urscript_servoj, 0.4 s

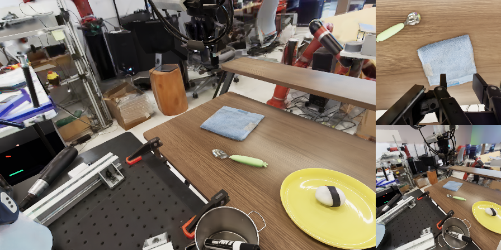R joints -1 4 12 -132 2 143 10, 536 109 252, 10 6 -99, 1 100 6, 38. Camera 185 -333 419, 42 73 -54, 81 -57 -15
servoj([-0.0115, 0.0618, 0.2030, -2.3081, 0.0321, 2.4940, 0.1817])
rq_move(144)

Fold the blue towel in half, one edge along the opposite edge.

servoj([-0.0266, 0.2729, 0.1761, -2.1626, -0.0398, 2.5219, 0.1088])
rq_move(142)
